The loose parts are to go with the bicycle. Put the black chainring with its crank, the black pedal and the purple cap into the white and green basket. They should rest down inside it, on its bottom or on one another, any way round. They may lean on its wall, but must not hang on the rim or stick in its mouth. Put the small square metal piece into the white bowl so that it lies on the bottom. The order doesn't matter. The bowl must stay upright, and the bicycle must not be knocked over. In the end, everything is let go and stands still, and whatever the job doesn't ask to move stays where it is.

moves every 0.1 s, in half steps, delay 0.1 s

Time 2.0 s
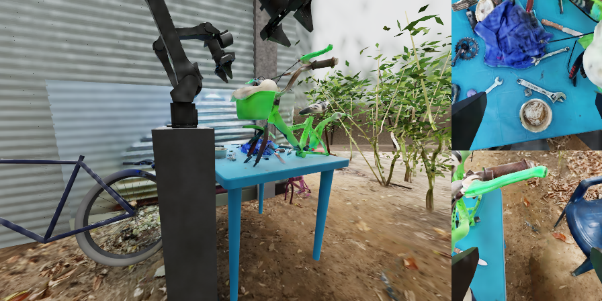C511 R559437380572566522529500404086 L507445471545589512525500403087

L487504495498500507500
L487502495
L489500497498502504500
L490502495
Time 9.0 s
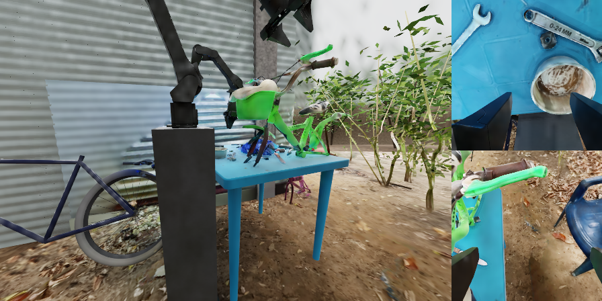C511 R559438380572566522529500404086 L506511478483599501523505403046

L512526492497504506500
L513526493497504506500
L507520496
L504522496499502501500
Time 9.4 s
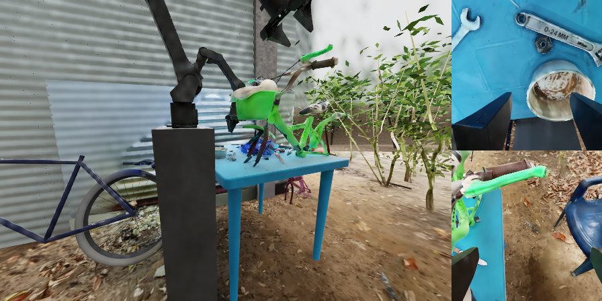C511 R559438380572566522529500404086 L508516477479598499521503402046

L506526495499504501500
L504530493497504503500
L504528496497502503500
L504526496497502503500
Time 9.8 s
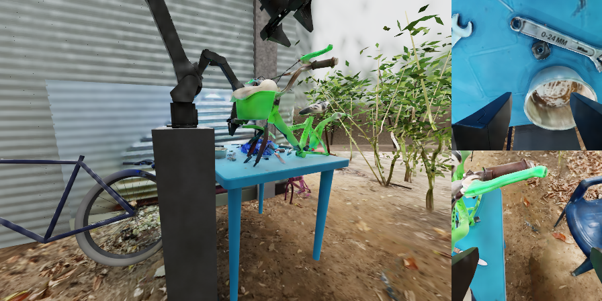C511 R559438380572566522529500404086 L509522476478598498519502402046

L504524496
L504522496500502503500
L504520496
L503518497499502501500
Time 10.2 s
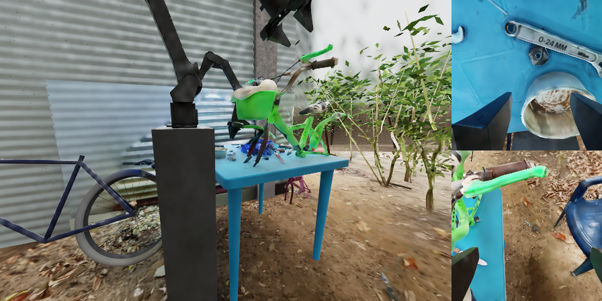C511 R559438380572566522529500404086 L510526475477597497518502402046

L501510499
L501508499
L499510499
L499512499
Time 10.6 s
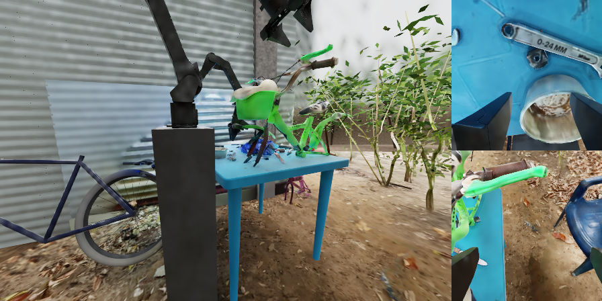C511 R559438380572566522529500404086 L510528475476597497517501401046

L499512499499502501500
L499512499
L499510499
L501510499
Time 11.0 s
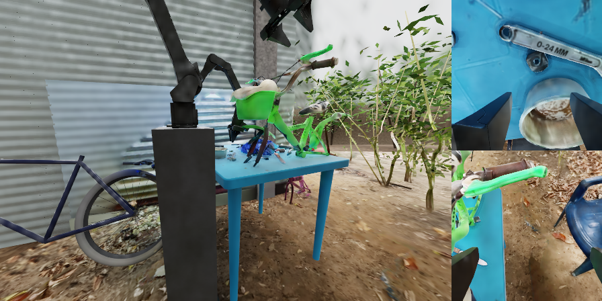C511 R559438380572566522529500404086 L510530475476597497517501401046

L499510499
L499510499
L499510499
L499510499
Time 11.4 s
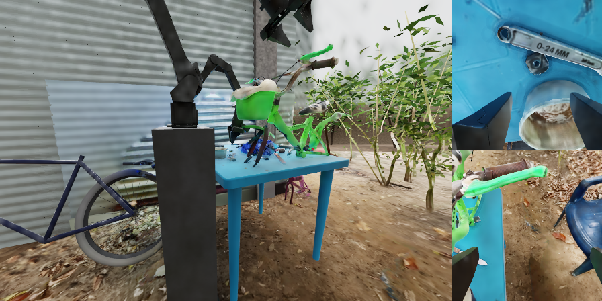C511 R559438380572566522529500404086 L510532474476597497516501401046

L499510499
L499510499
L499510499
L499506499
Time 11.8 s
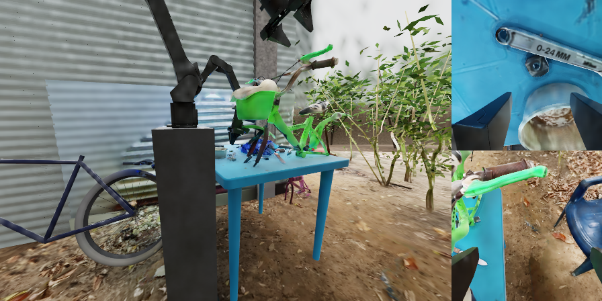C511 R559438380572566522529500404086 L509534474476597497516501401046

hold
hold
hold
hold
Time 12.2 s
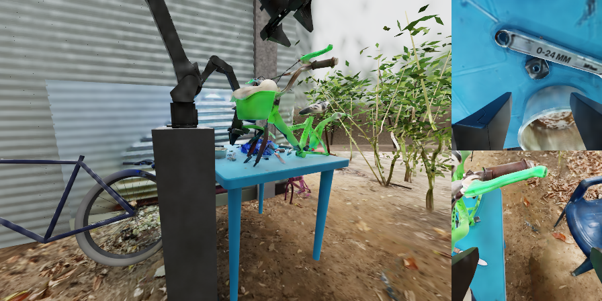C511 R559438380572566522529500404086 L510534474476597497516501401046

L499504499500502503500
L499508499
L499508501
L497508500
L496508498500502500500
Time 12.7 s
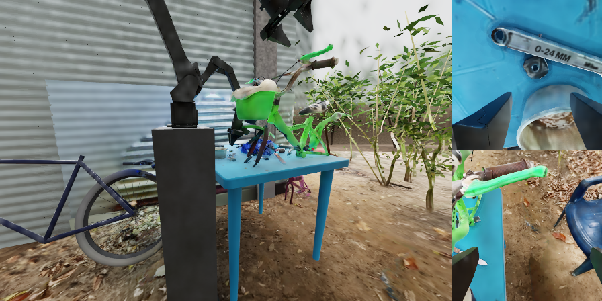C511 R559438380572566522529500404086 L509535474474597496516500401046

L497508500
L496508501
L496510501500502500500
L497510500
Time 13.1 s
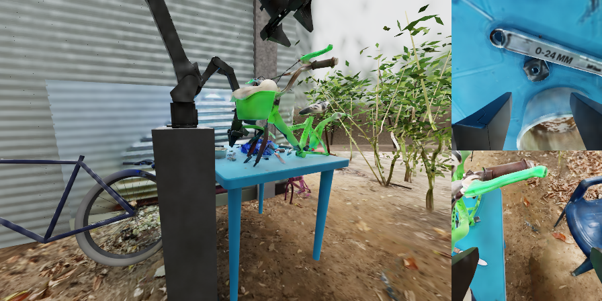C511 R559438380572566522529500404086 L509537474475597497515500401046

L497510500500504500500
L497508500
L497508500
L494508500
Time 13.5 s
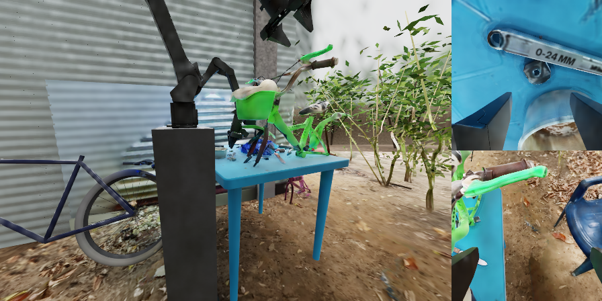C511 R559438380572566522529500404086 L508539474475597497513500401046

L496508501
L496508501500502500500
L497506500
L497508500500502500495
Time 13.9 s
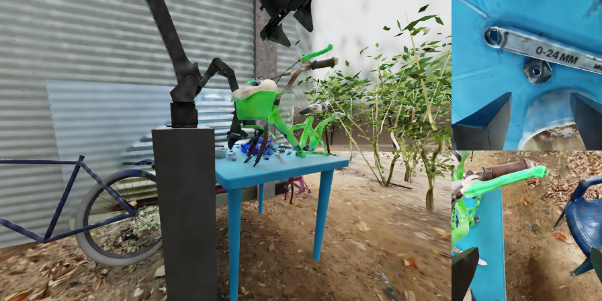C511 R559438380572566522529500404086 L507540474475597497512500401046

L499508501500502500495
L497510500
L499508499
L497510500
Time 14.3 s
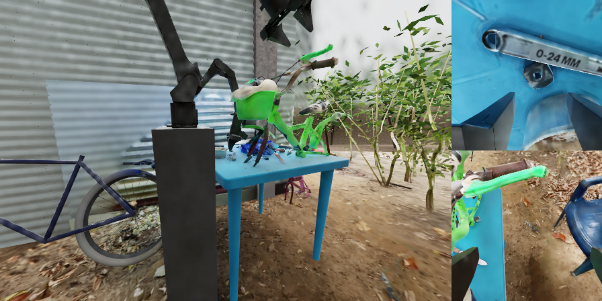C511 R559438380572566522529500404086 L507542474475597497511500401041

L497510500
L499510501
L500508500
L499508501
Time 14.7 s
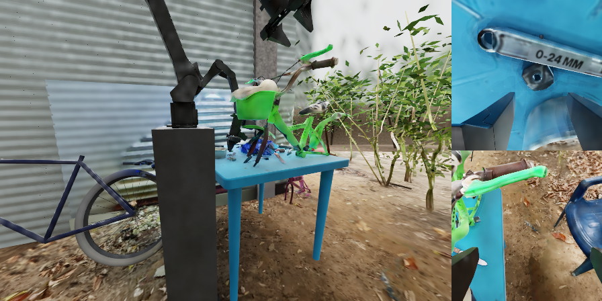C511 R559438380572566522529500404086 L506544473475597497511500401041

L497508500
L497510500
L497510500
L499510501
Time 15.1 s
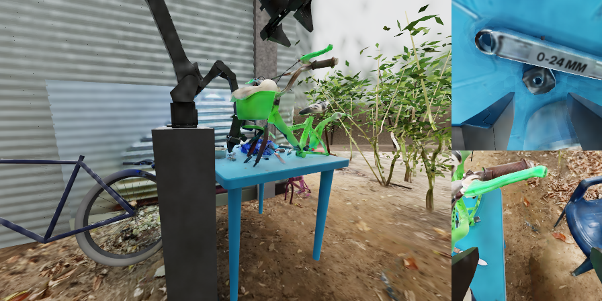C511 R559438380572566522529500404086 L506546473475597497511500401041

L499508501
L499508501
L500506500
L499506501
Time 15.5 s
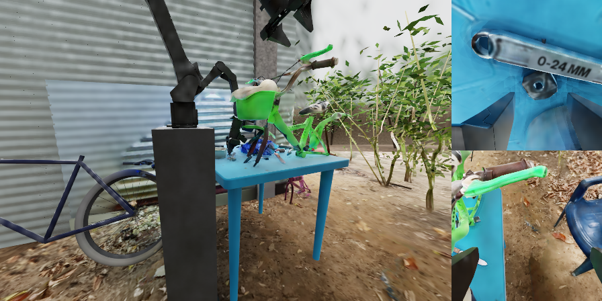C511 R559438380572566522529500404086 L506547473475597497511500401041

L500506500
L500508500
L501508501
L500506500
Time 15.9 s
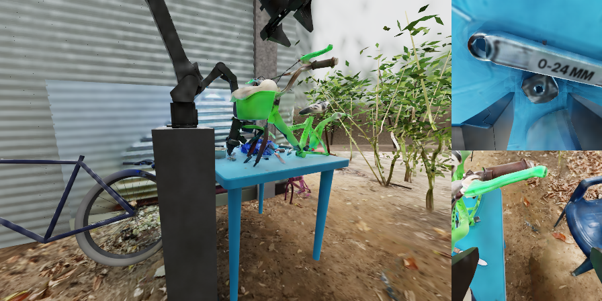C511 R559438380572566522529500404086 L505549473475597497511500401041

L501506501
L501508501
L500508500
L500506500
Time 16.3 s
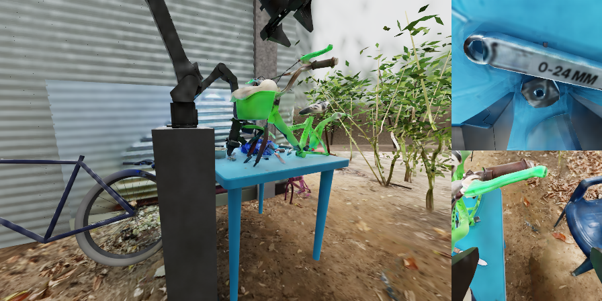C511 R559438380572566522529500404086 L505550473475597497511500401041

L500500500
L500500500
L501498501
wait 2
L501498501
hold
L500498500500500500460
L500498500500500500460
L501498499500500500474
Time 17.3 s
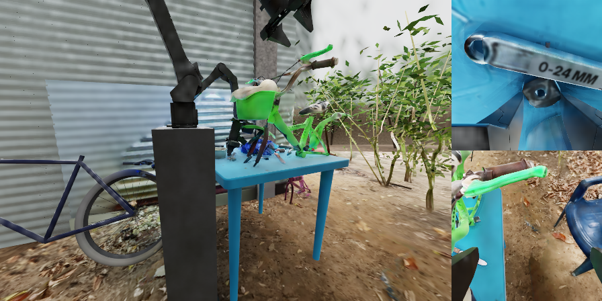C511 R559438380572566522529500404086 L505550473475597497511500401026

L503500500501500499477
L501500501500500500477
L500500500500500500477
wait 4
L494498508500486500490
L487498518500470500490
L482498519500462500490
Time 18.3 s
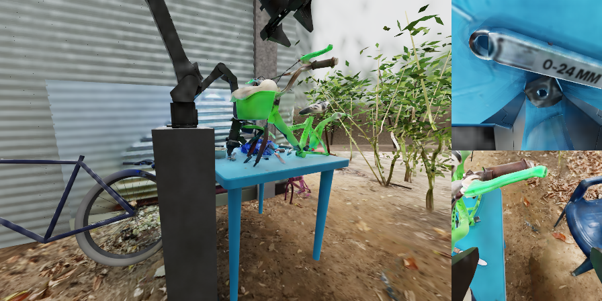C511 R559438380572566522529500404086 L504550475475597496520501402024

L484498518499462499490
L480490516497464500490
L480484516499464501490
L490452510500478500490
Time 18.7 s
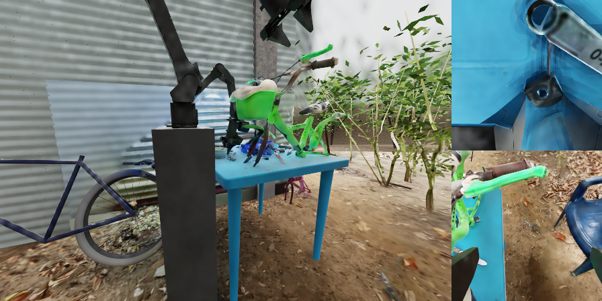C511 R559438380572566522529500404086 L501548478477597490541501409024

L494424500500492500490
L491418484
L480426470
L474460467
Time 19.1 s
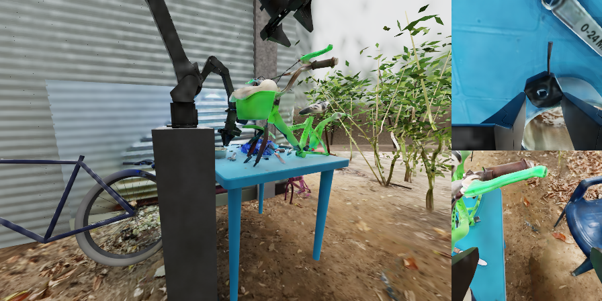C511 R559438380572566522529500404086 L500535477478597489547501412024

L480488472
L481500477
L485500478
L487500480
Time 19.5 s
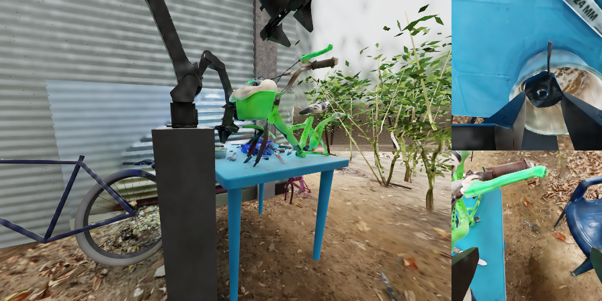C511 R559438380572566522529500404086 L495531472478597489547501412024

L488500481
L491500484
L491500487
L492500488
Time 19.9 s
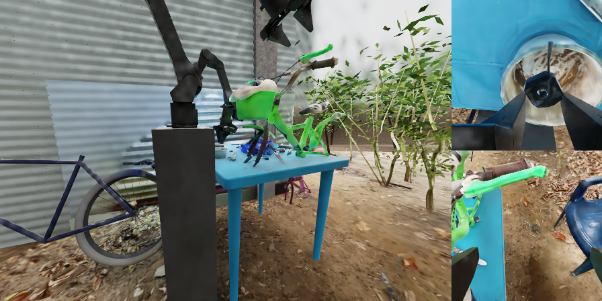C511 R559438380572566522529500404086 L493531468477597489547501412024

L493500490
L493500490
L493500490
L493500490
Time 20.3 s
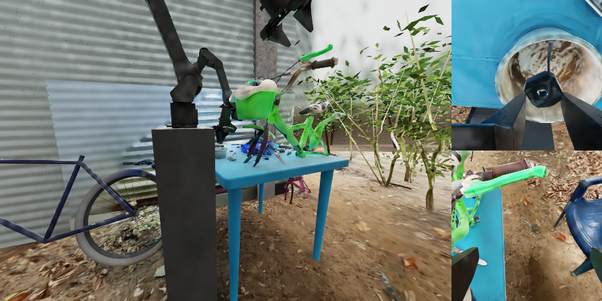C511 R559438380572566522529500404086 L491531467478597489547501412024

L495502491
L496502493
L496500493
L495500491
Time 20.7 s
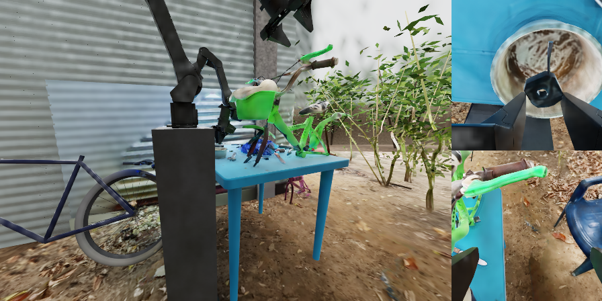C511 R559438380572566522529500404086 L490531465477597489547501412024

L495500491
L495502491
L495502491
L495500491
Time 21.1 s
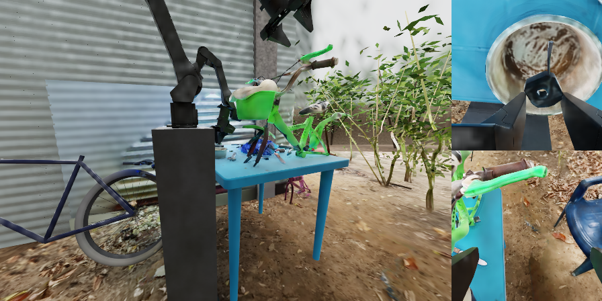C511 R559438380572566522529500404086 L489532463477597489547501412024

L495500491
L496500493
L496500496
hold
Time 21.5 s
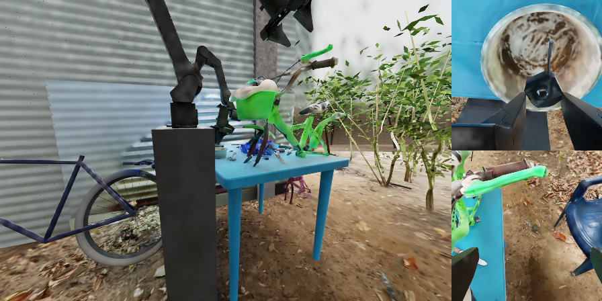C511 R559438380572566522529500404086 L488532462477597490547502412024

hold
hold
hold
L501512501
L503524500
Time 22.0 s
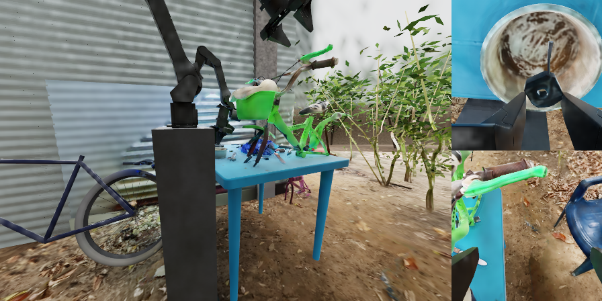C511 R559438380572566522529500404086 L488532462477597489547502412024

L501528499
L500528500
L500520500
L500518500
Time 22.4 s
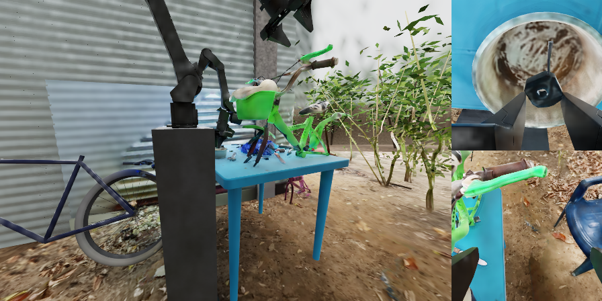C511 R559438380572566522529500404086 L489537462478597490547501412024

L501518499
L500518500
L503516500
L500514500
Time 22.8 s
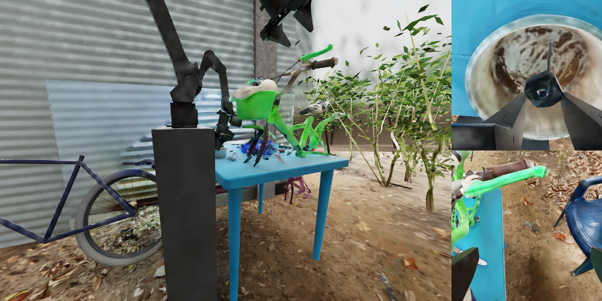C511 R559438380572566522529500404086 L489540462478597490547501412024

L500514500
L500512500
L500510500
L503508500
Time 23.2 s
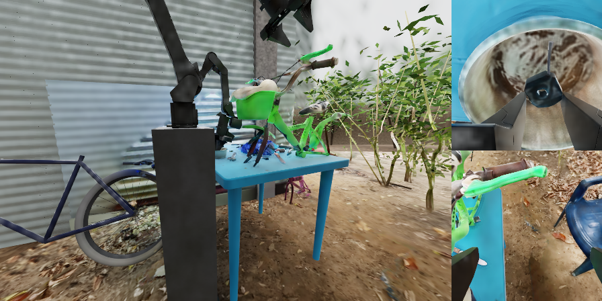C511 R559438380572566522529500404086 L488543462477597489547502412024

L503508500
L503510500
L503510500
L500510500
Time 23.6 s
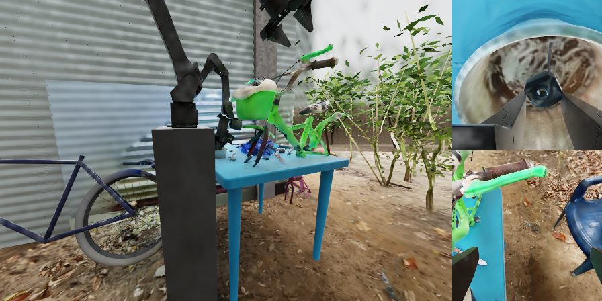C511 R559438380572566522529500404086 L488545462477597489547502412024

L500508500
L500508500
L503510500
L500510500
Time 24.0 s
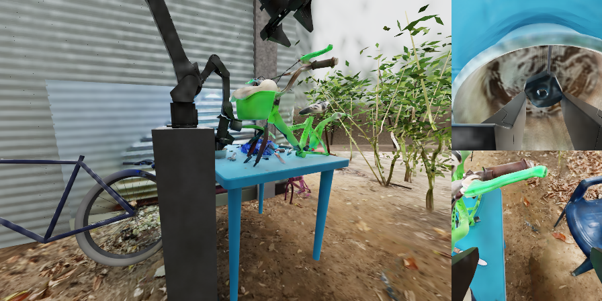C511 R559438380572566522529500404086 L488546462478597489547501412024

L501510501
L500506500
hold
hold
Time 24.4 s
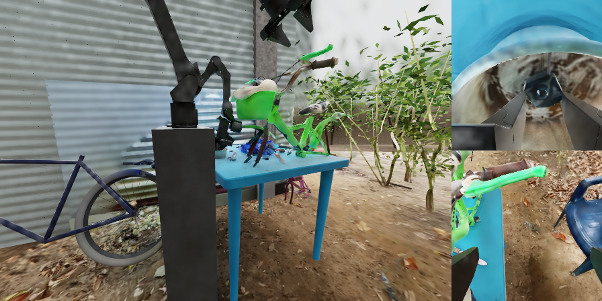C511 R559438380572566522529500404086 L489548462478597489548501412024

hold
hold
L500500500499502501514
L500500500499502501512
L503500500500500500511
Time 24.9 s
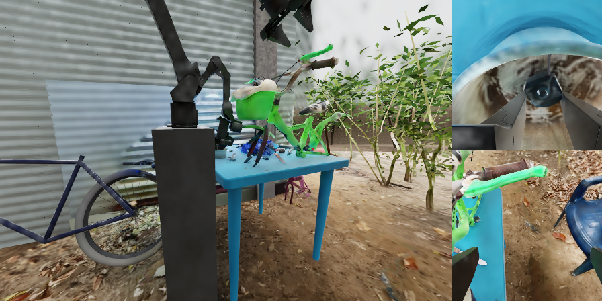C511 R559438380572566522529500404086 L489548462477597489547501412031

hold
hold
hold
hold
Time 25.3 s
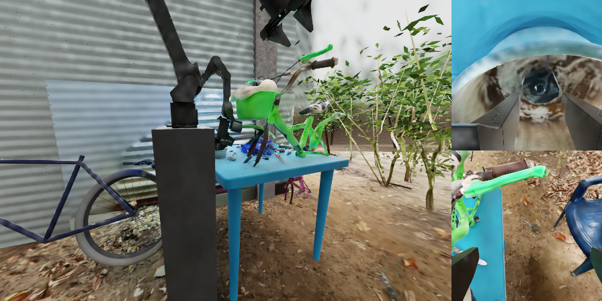C511 R559438380572566522529500404086 L489548462477597489547501412033

L500468500
L500436500
L500418500
L497416500
L500448500
